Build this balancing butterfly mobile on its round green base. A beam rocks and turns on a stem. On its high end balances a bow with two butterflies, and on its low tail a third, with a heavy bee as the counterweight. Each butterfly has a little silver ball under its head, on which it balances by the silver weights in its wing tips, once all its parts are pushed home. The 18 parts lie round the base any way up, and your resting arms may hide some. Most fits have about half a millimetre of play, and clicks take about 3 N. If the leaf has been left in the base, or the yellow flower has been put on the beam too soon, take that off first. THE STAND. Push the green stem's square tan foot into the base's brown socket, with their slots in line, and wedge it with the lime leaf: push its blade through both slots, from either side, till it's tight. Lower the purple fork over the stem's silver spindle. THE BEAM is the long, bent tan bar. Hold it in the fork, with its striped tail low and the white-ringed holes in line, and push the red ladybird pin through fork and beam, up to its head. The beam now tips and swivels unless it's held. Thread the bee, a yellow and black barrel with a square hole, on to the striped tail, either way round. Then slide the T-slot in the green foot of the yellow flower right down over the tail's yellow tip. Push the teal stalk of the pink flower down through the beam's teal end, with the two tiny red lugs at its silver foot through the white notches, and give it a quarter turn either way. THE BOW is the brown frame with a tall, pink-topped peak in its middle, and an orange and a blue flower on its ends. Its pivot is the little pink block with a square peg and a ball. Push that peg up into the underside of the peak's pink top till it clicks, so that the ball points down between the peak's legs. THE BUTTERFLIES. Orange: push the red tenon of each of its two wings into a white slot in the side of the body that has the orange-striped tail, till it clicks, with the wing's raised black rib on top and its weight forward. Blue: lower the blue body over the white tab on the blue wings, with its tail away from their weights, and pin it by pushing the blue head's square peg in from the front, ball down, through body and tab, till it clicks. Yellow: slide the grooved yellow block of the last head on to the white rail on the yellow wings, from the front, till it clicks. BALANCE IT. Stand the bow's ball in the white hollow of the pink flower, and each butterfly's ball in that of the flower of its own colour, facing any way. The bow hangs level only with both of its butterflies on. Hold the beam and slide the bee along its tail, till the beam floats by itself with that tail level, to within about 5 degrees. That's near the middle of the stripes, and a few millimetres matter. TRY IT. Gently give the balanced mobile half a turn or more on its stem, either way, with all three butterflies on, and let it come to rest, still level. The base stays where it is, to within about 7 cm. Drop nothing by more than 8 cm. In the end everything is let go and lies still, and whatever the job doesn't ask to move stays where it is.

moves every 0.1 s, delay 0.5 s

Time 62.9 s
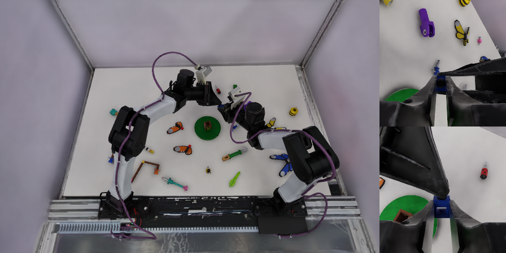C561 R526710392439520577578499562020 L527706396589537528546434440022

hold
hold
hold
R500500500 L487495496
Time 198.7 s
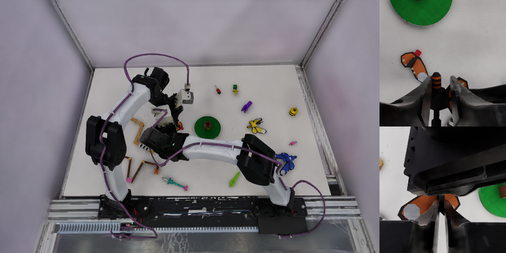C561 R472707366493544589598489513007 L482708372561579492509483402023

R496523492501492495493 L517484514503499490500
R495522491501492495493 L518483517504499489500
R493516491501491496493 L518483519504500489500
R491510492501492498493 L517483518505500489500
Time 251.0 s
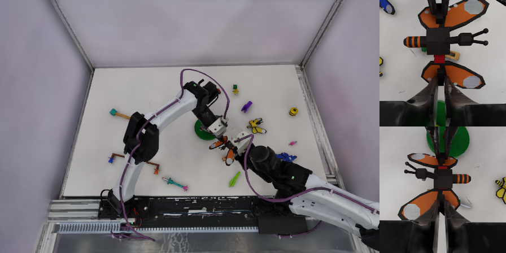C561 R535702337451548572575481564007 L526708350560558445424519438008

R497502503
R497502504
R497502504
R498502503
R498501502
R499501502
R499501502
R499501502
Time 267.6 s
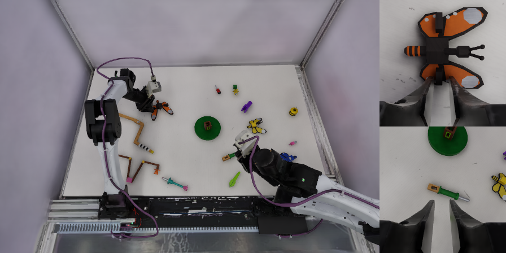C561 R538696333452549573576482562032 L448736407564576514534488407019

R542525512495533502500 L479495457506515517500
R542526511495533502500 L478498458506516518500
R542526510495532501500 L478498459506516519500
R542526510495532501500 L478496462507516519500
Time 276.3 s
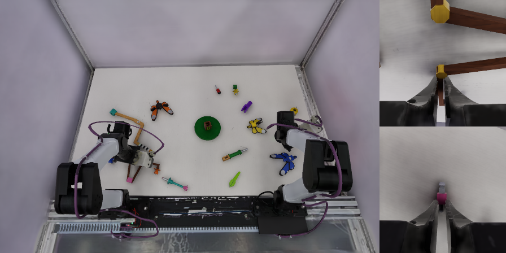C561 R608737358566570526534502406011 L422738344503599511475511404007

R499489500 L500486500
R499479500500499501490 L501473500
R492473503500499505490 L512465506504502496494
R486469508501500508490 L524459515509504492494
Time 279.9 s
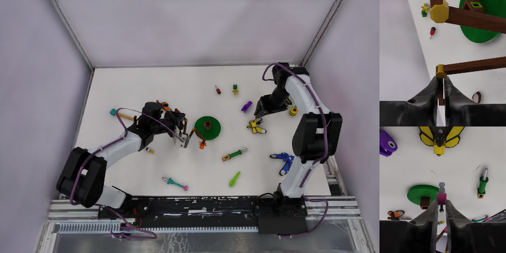C561 R564709379484599500523504403011 L492704377582543539474588459007

R459478503493500524490 L543450522520510478494
R462479502494500522490 L539451520518508480494
R462479501494500522490 L537454518517508481494
R464480498494500520490 L532455514516507482494
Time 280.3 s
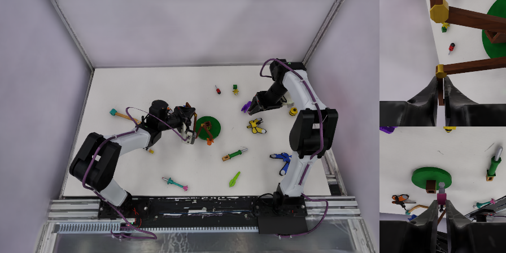C561 R556706382471596497522504403011 L503702383589528535482594471007

R466480499495500519490 L530456514516507482494
R468481499495500518490 L526462512514506484494
R474483498496500515490 L518466508511504487494
R476486496496500513490 L515466506510504488494
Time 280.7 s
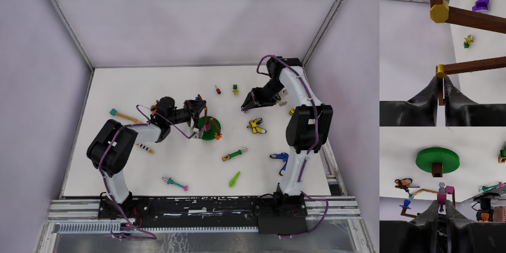C561 R549703384457590493521502402011 L515698389595512530493598484007

R478488495497500511490 L513466505509503489494
R477488495498500510490 L514469506509503489494
R477489495498500509490 L513473506507502490494
R478490495499500509490 L513475506507502491494
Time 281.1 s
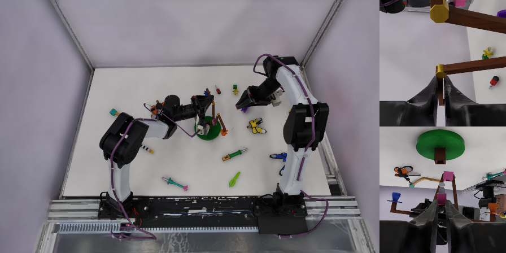C561 R544702385450586491521502402011 L521696392597501525501600492007

R479491495499500509490 L512475506507502491494
R481491495499500509490 L510474506507502491494
R483491494499500509490 L507475505505501492494
R485490494499500509490 L505476503504501493494
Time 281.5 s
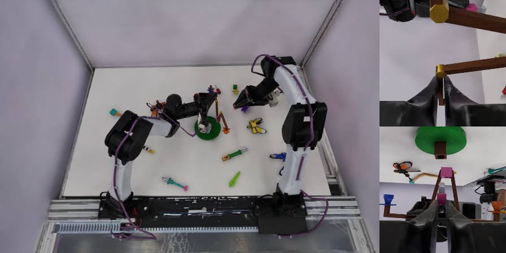C561 R541701384449585490521500402011 L524694394597495522506600496007

R486490494499500509490 L504476502504500494494
R486488494499500509490 L504476503504500494494
R486488494499500509490 L503477503504499494494
R488488494499499508490 L503477503504499494494
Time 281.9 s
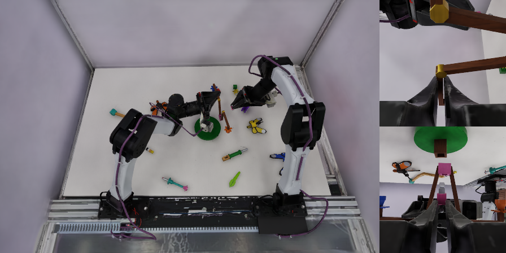C561 R539702384449585490520500402011 L526693395598492520508600499007

R490488496500499507490 L503480503503499495494
R494489498501500505490 L501487502502499496494
R497491499502500503490 L500494502
R499493499 L499499502
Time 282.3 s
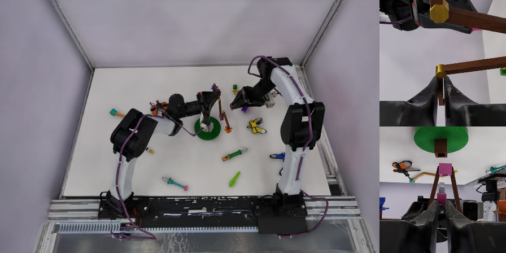C561 R538702384447584489520499402011 L527692395598491519509600499007

R500495499 L499502503
R501498500 L499503503
L499503503
R501503500 L499503502
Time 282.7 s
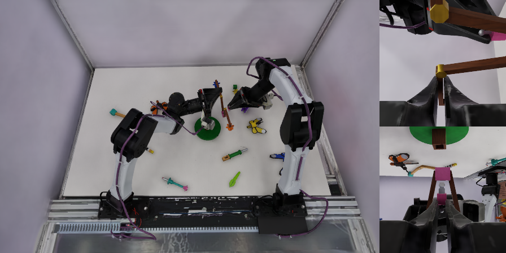C561 R536701383443581488520499402011 L528687395597486518514599503007

R501503500 L499502501
R501503500 L500502501
R501503500
R501503500
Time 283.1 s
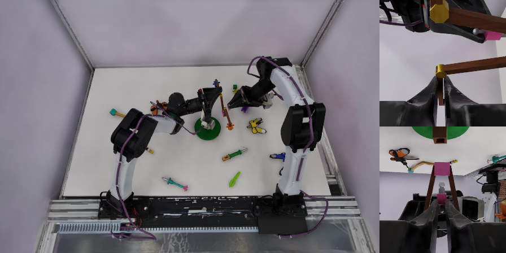C561 R536698383442581489520501402011 L528687395597486519514599503007

R501502500
R501502500
R501502501
R501502501
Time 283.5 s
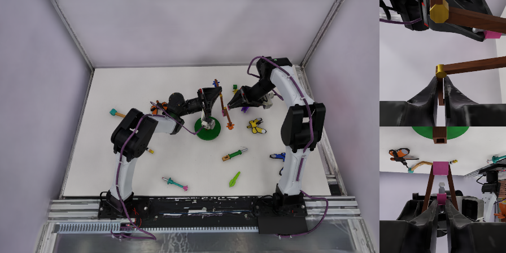C561 R536699383442581489520501402011 L528687395597486519514599503007

R501502501
R501502501
hold
R497502501499499499490
R494503501499498499490
R491503501
R489504502
R489504503
R492504504
R493506504
R493507504
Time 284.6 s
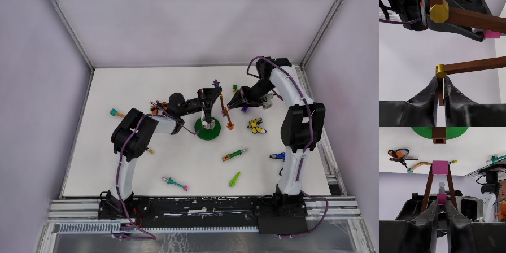C561 R535699382442581488521501402011 L528687395597486519514599502007

R493508504
R494508503
R497508502
R499508501
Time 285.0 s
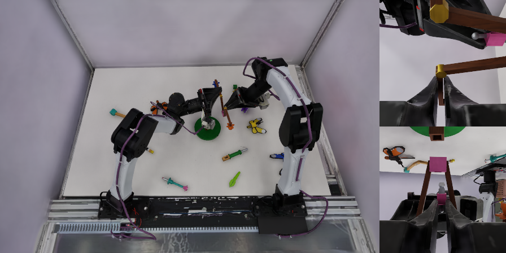C561 R532699382443581487523501403011 L528687395597486520514599502007

R500508501
R500508501
R500507501
R500507501
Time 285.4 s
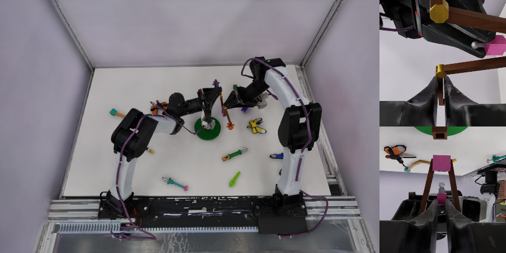C561 R530699382442581488523502403011 L528687395597486520514599502007

R500507500
R500506500
R500505500
R500503500
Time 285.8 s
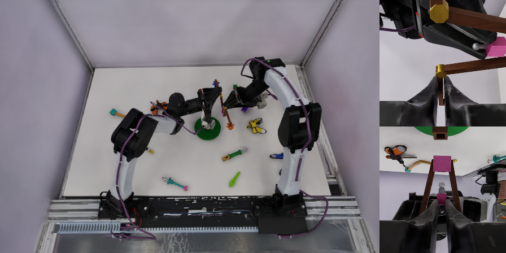C561 R530699382442581489522502403011 L528687395597486520514599502007

hold
hold
hold
hold
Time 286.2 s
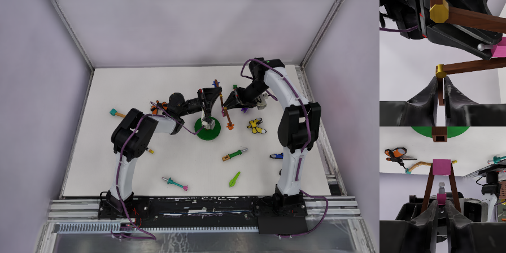C561 R530701382443581487522500402011 L528687395597486520514599502007

R500501500
R500503500
R500504500
R500503501
R501503501
R501503501
R501504501
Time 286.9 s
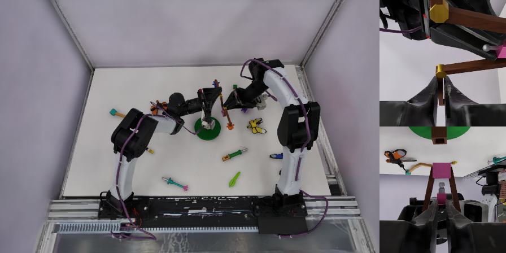C561 R530701382443581487522500402011 L528687395597486520514599502007

R502504501
R502503502
R502502501
R502501501
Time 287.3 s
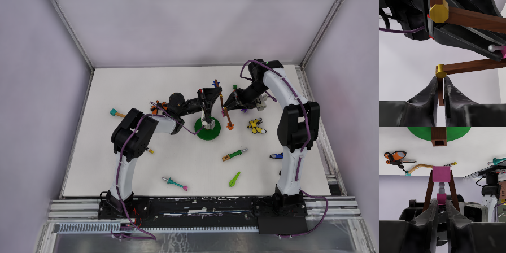C561 R530703382443581487522499402011 L528687395597486519514599502007

R502501501
R502501501
R502501501
R502501501
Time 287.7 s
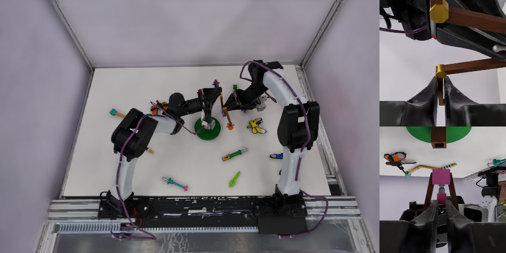C561 R530703382443581487522500402011 L528687395597486520513599502007

R502501501 L500498499
R502501501 L500498499
L500498499
L500498499
L499498499
L499498499
L500498499
L500498499
hold
L500498499
hold
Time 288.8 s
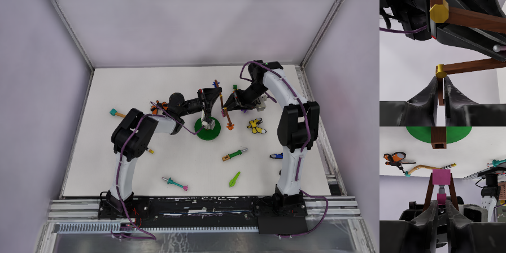C561 R530704382443581487522500403011 L528688395597487520513599502007

hold
L500498499
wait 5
R500501500
R501503501
R502506501
R502509501500501500490
R502507500
R501506501500501499490
R502505501
R502504501
R503507501500502499490
R503509501 L499498501
R503508502 L499497501
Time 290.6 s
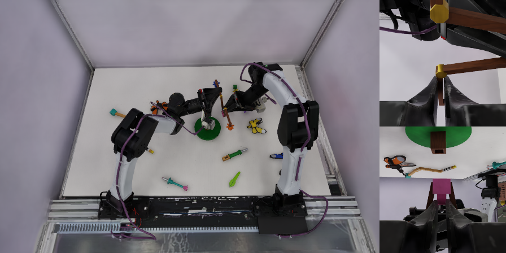C561 R531706382443581487522499402011 L528688395597486519513599502007

R503505502501502497490 L499495501
R503503503501501496490 L499493501
R503503503501501496490 L499493501
R504503503501501496490 L499493501
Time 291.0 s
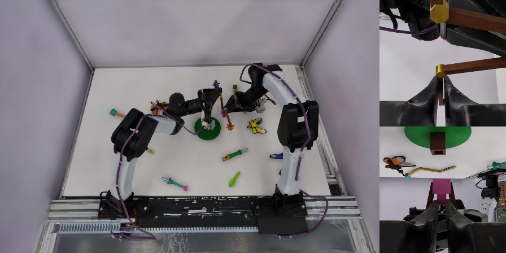C561 R531707382441580486521499402011 L528689395597488519512599501007

R504503503501501496490 L499493501
R504503503501501496490 L499493501
R504503503501501497490 L499493501
R504503503501501497490 L499493500
R502502502501501498514 L500496500501500499494
R500501500500500499500 L500499500500500500494
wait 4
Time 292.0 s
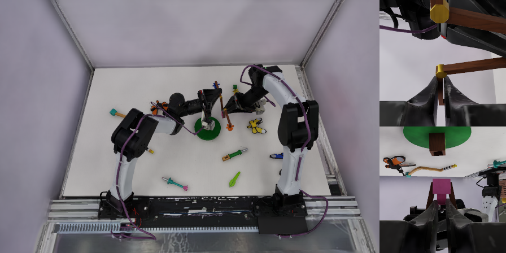C561 R530708382441579486521499402013 L528689395597488519512599501007

hold
R508490501
R515480503
R517476503 L498501500
R518474504 L497505499496499501494
R516481502 L491515496485497504494
R513487502 L485524492475495505494
R511491503501501501496 L477531490467493506494
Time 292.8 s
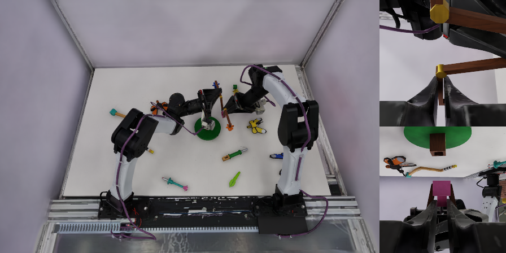C561 R531707382441580486521499402014 L528688395597486519513599502007

R511493506 L474534489464492506494
R509493508504501501500 L475534488463492506494
R501490505503500503500 L475543491460490506494
R496489502503499503500 L475552492458489507494
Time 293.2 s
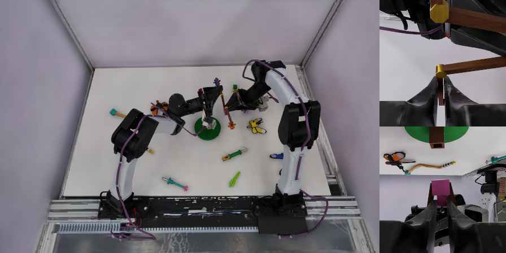C561 R533703381442580483522496403017 L526684393596484523517599500007

R496490501502499503500 L474557491457489507494
R496493499501499503500 L473558490457488507494
R497494498500499503500 L473556489458488506494
R497495498499500503500 L473555487458488505494
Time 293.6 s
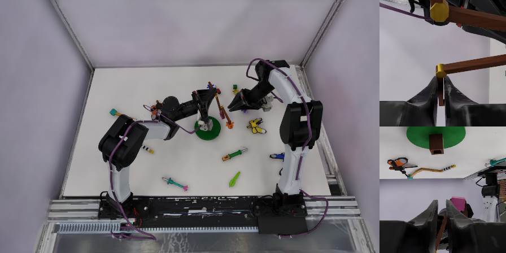C561 R537703383444581486520496402012 L520681389594486531520597483007

R497496498 L472556486458487505494
R498497498 L471558485458487505494
R499498499 L470559483458486505494
L469559482459486504494
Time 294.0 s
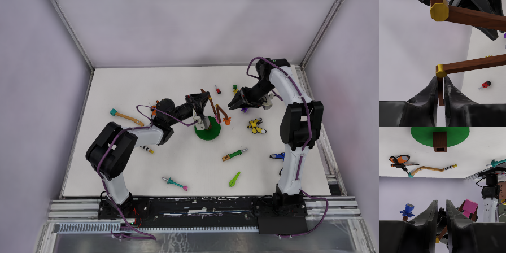C561 R536702384443581487521499402012 L512684387590495544526587457007

L469560481459486504494
L468560481459485503494
L469560479459485503494
L468560478460485502494
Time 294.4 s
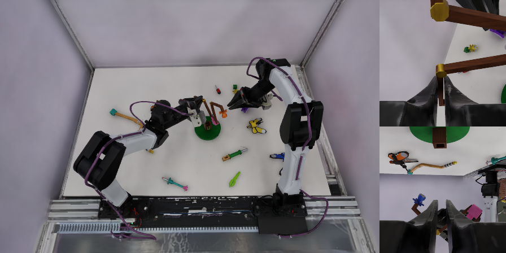C561 R536701384441580487521499402012 L506686384584504554535572440007

L467559477460484502494
L466559477461484502494
L464559477461483502494
L463558476461482501494
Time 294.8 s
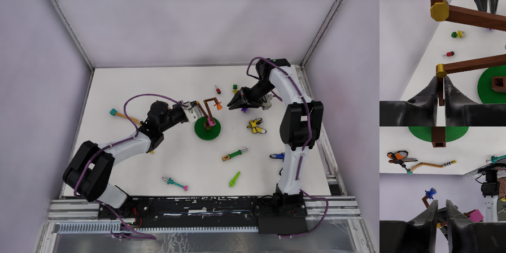C561 R536701383441580486521499402012 L500689381577515562547553429007

L462559475461482501494
L463558473462482501494
L463557473462482500494
L464556472464482501494
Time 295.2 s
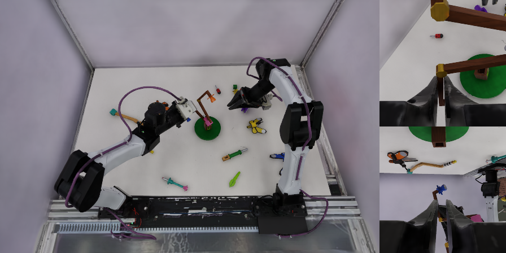C561 R536701383441580486521499402012 L493692378570525567560532426007

L467554473466484501494
L470552474469486502494
L476548477474490504494
L478546478477492504494
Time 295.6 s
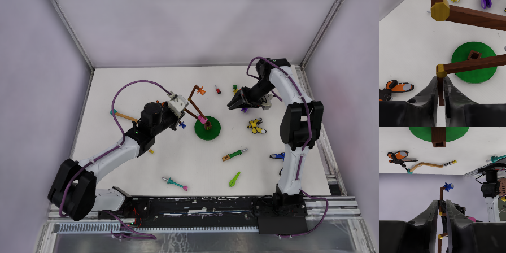C561 R536701383441580486521499402012 L486696375561536571573510432007

L480543478479493505494
L479540479479493504494
L479540479479492504494
L478540479479492504494
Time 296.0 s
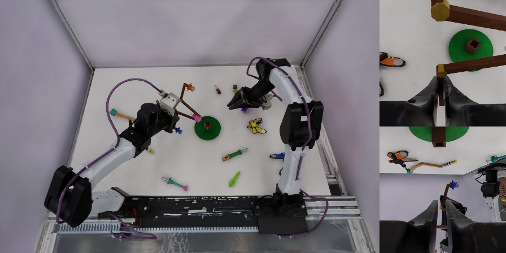C561 R536701383441580486521499402012 L481699372554545571581495441007

L480539480481493504494
L483536481483496505494
L486535482485498506494
L487535482486499506494
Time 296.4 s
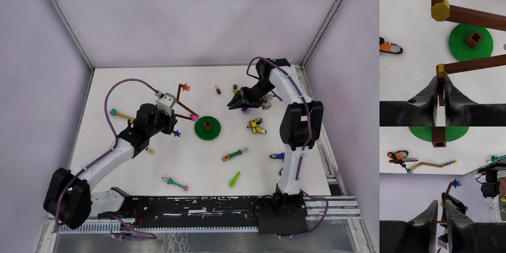C561 R536701383441580486521499402012 L479701371552548571584490446007

L488534483487499507494
L488534484487499507494
L489532484488500506494
L491526487490500505494
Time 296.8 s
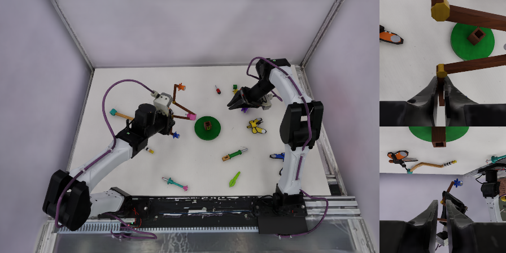C561 R536701383441580487521499402012 L477702370549551571586485451007

L494519491492500504494
L498511495495501502494
L500505498
hold
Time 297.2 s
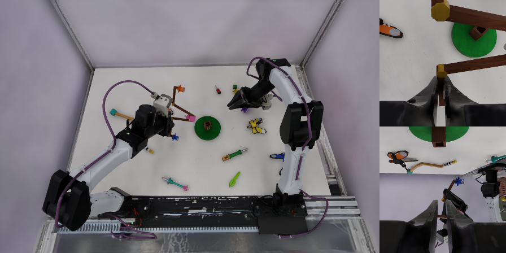C561 R536701383441580487521499402012 L475707367547557568587485453007

L502497501
L503497501
L503497501
L503497501
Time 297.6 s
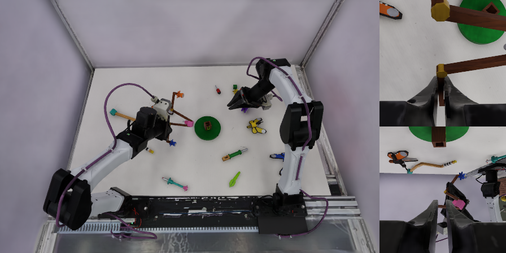C561 R536701383441580487521499402012 L473711365544562564588485454007

L502497501
L502497502
L502497502
L501497502
L501497502
L501497502
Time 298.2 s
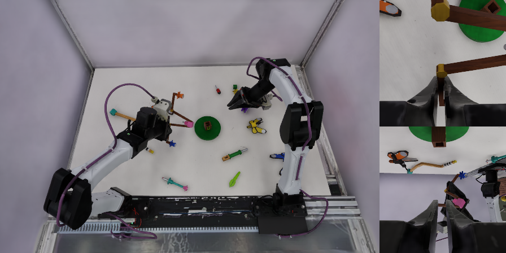C561 R536701383441580487521499402012 L473711365545563564587484454007

L501497502
L501498502
L501498502
L500498501
hold
L493502497495494499494
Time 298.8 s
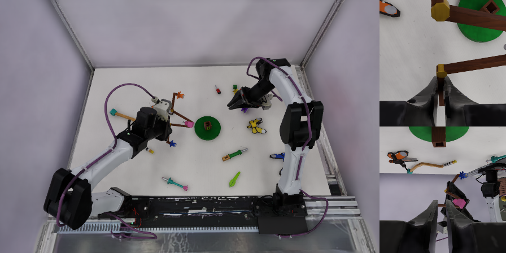C561 R536701383441580487521499402012 L473711365546562564587484454007

L486504493490488497494
L479507489485482495494
L474508485482478495494
L472507483481476494494
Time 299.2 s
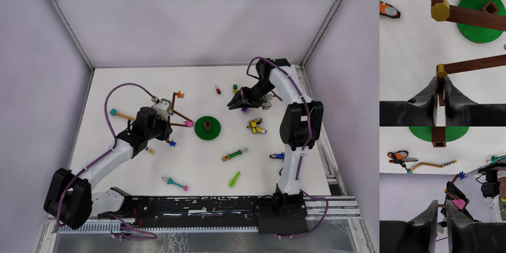C561 R536701383441580487521499402012 L474711365546562564587484454007

L472506482481476494494
L471507482481475494494
L471508482481474495494
L471508481481474495494
L472508480481474496494
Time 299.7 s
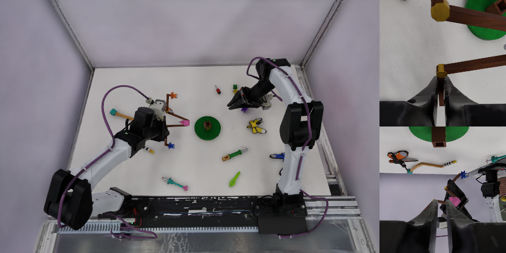C561 R536701383441580487521499402012 L467714362538570561592472474007

L471507480481474496494
L472507479481474496494
L471508479481473497494
L472508477482474497494
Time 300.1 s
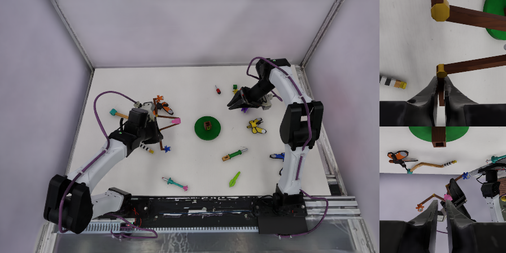C561 R536701383441580487521499402012 L461716359531577556594465497007

L472508477482474497494
L472508476482473498494
L472508476482473498494
L473509475481474498494
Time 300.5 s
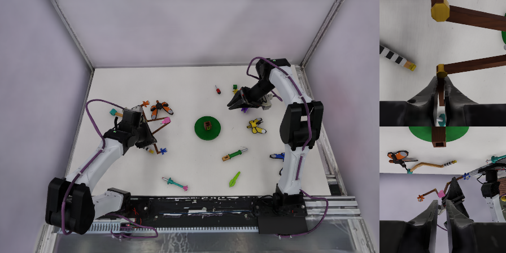C561 R536701383441580487521499402012 L453719355521585548588462528007

L472509475481473499494
L472510474481473499494
L473511473480474499494
L473513472480474500494
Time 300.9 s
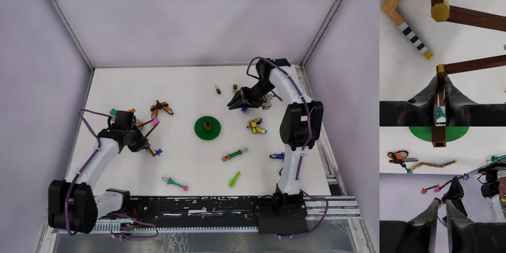C561 R536701383441580487521499402012 L446721351515590541578464550007

L473513470479474500494
L474512470479474501494
L473512469479473501494
L473512469478473502494
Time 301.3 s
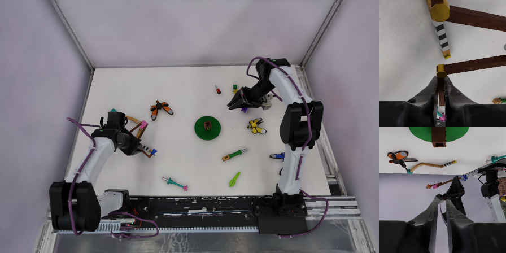C561 R536701383441580487521499402012 L439723348510594532561469572007

L473511468478473502494
L474510468478474502494
L475510468479475503494
L478510468480478503494
